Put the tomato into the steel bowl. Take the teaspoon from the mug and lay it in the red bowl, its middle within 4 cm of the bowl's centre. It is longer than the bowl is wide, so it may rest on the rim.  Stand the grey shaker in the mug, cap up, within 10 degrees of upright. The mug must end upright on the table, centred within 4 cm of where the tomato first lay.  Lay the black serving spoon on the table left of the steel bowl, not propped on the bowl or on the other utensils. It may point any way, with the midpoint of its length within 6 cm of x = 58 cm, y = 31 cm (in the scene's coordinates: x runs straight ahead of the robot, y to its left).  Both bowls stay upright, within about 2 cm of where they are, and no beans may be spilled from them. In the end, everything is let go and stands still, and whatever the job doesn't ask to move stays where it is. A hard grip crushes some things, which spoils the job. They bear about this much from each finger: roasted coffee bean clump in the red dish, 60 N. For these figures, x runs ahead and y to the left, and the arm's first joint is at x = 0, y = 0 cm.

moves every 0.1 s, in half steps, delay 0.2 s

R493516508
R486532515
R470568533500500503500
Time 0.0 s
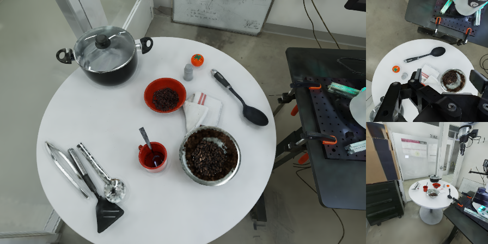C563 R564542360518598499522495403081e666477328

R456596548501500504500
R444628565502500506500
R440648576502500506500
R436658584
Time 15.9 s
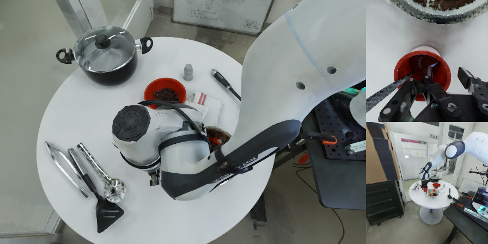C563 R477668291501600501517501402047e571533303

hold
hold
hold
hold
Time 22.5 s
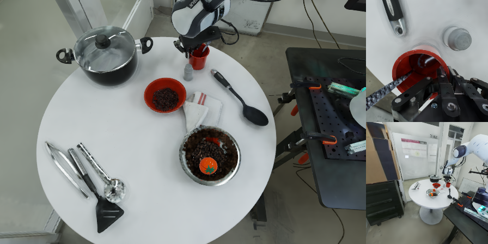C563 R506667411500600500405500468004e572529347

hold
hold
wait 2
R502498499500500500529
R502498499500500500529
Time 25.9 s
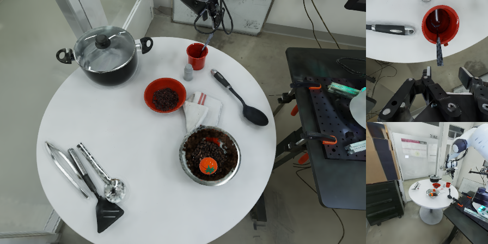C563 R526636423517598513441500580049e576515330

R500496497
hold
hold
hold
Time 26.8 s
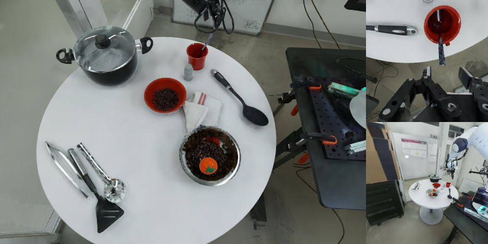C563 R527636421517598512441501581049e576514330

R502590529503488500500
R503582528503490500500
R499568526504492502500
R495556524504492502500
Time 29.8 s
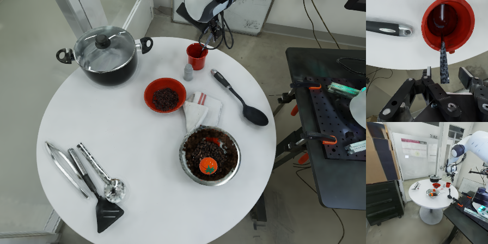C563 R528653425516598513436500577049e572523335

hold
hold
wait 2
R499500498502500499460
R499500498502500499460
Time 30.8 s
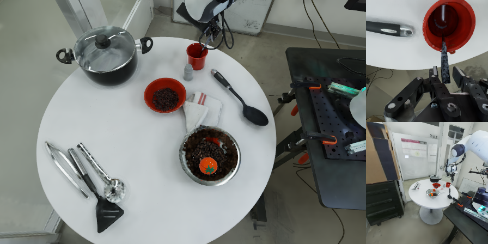C563 R528653424516598513436501577018e572523335

R502500503502502499485
R502500503502502499485
R501502502500502500485
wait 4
R505484506
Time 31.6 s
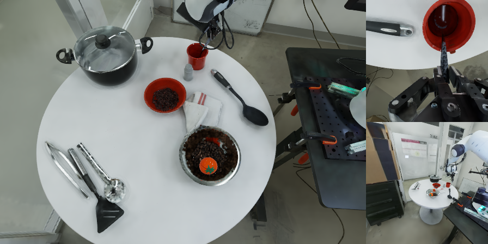C563 R528653424516598513436500577015e572523335

R510466510497500502490
R520428517495500506490
R530394520492498509490
R535372516488496511490
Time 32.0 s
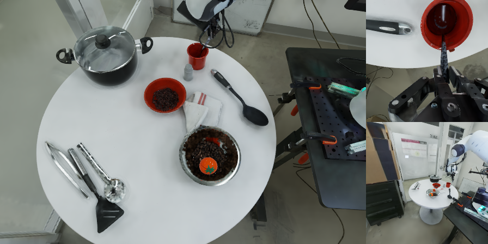C563 R529650427516598514438499578015e573520335

R537364509486496511490
R522388483481494512490
R505414461481492512490
R475460424481490514490
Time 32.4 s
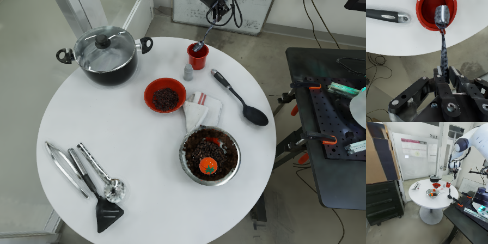C563 R533632432509599510439498579015e580510336

R452494401481488514490
R425522371479486516490
R405538354477486520490
R394544347478486524490
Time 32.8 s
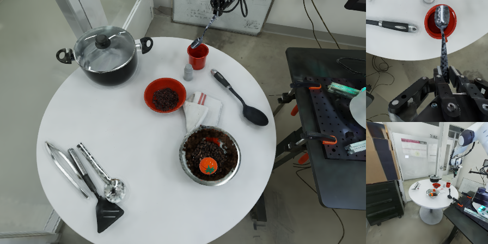C563 R526630418503600501436501577015e584504335

R392542351478486527490
R393540355479486528490
R395538361481488527490
R405550384481488524490
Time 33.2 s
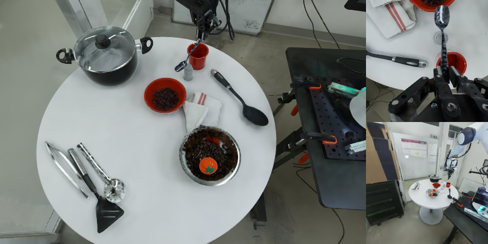C563 R510638394492599490432502573015e583505332

R415564404484490522490
R437588450489492516490
R454610485496496511490
R469608509498498507490
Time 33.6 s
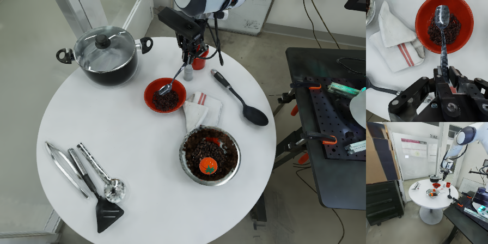C563 R501645378484597482429502570015e580508331

R475596517
R476572515499498506490
R476552511500498507490
R476540508500496507490
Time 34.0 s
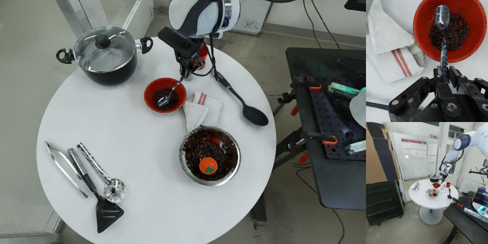C563 R501660378484597481429502570015e575516333

R478536504500496507490
R479526506499498506490
R480520507499498506490
R480514507499498506490
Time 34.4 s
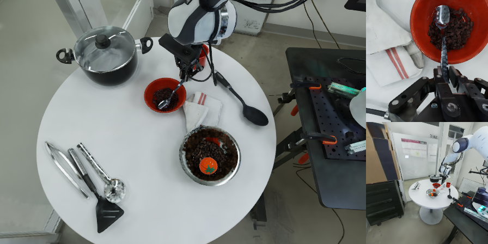C563 R500664377484597481428502570015e573519334

R480510507499498506490
R480508507499498506490
R482508506499498506490
R485508506
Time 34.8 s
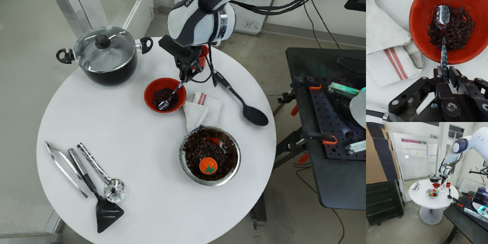C563 R500664378484597481428502570015e573521335

R489508506
R494506502
hold
hold
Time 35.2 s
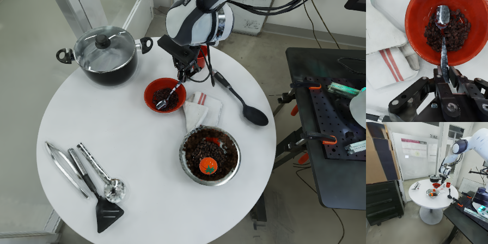C563 R498665379482596480428501569015e572522336

hold
hold
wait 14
R503498500
R503498500500500500525
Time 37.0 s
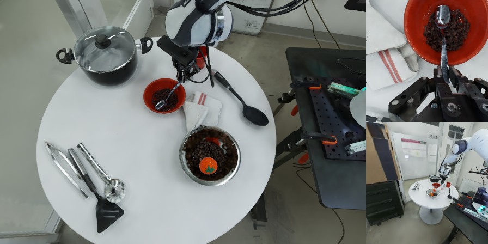C563 R497666378482596480428500569015e572522336

R503496500500500500525
R501496502500500500524
R501494502500500500516
R501476502500502500508
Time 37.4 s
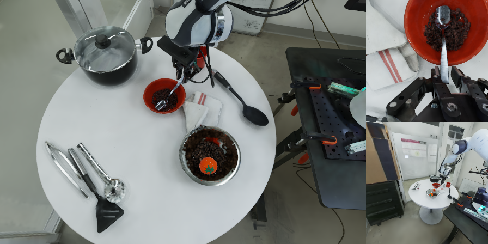C563 R498666378482596480428501569031e572522336

R501458502
R503424500506482498505
R505398496511464494505
R512388503517440490513
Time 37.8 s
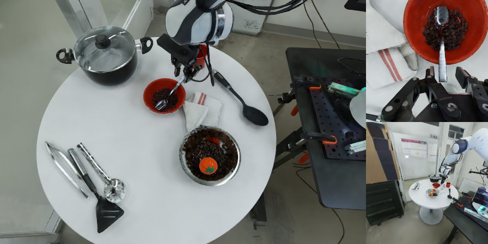C563 R497662379481597482427499568040e574519334

R522388509520426487508
R537426539522420486514
R552466569524418485507
R555506576521426484511
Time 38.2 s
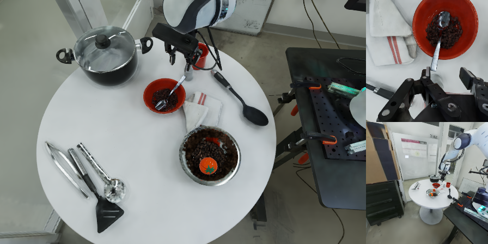C563 R496646382489599489409495542053e577513332

R551532574518434484500
R535540556513448488505
R519540546511460492500
R509532531508474494500
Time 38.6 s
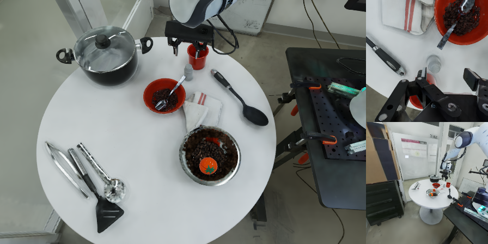C563 R504646391497600497400497509065e578511332

R500522520506484495500
R496514515505490496500
R492510513503492498500
R491508512502492496500
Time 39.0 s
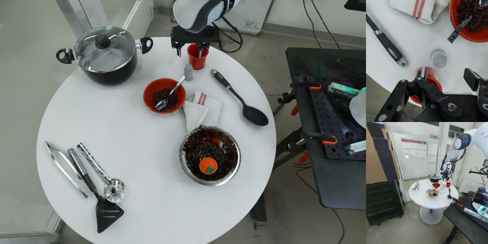C563 R506649393499600499400499501066e577513333

R493508510500494497500
R493508510
R494508509
R498506507
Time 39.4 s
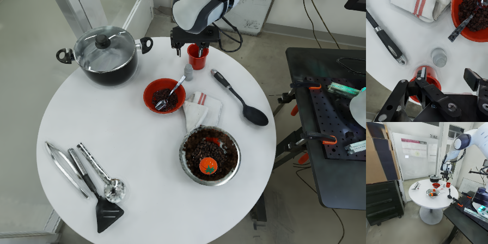C563 R505649394500600500400500499066e577513333

R498504501
hold
R501498494
R501496494
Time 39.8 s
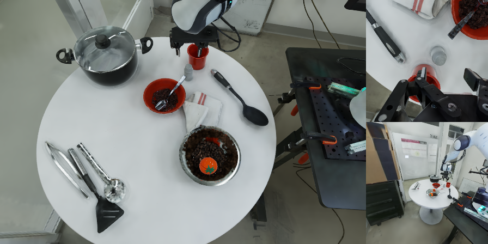C563 R504651396500600500400500498066e576515334

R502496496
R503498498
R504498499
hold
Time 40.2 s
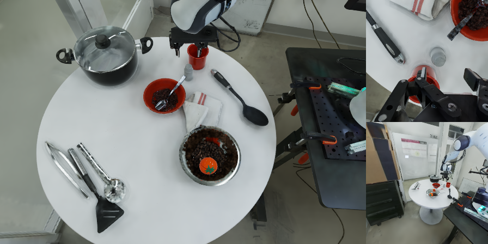C563 R504651395500600500400500498066e576515334

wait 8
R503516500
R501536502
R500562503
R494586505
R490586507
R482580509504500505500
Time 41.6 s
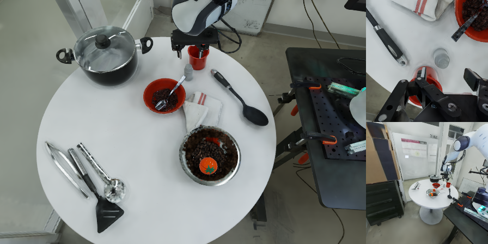C563 R507655394502600499400502499066e575517335

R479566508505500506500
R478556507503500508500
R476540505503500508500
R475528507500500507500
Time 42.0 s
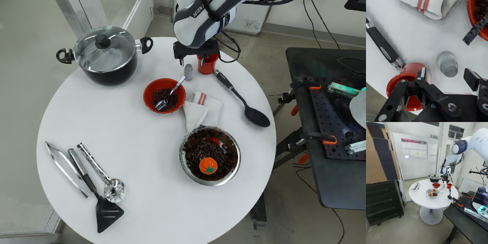C563 R508664395503600499400503498066e573522336

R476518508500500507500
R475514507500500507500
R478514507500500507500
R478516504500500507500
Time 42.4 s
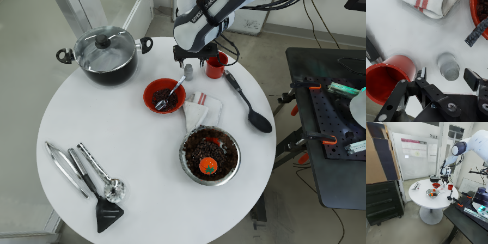C563 R508666395503600500400503498066e572524337

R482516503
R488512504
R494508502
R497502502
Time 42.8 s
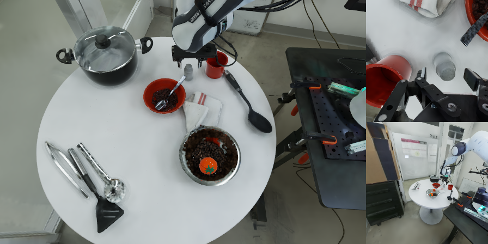C563 R506668395500600500400500498066e571525337

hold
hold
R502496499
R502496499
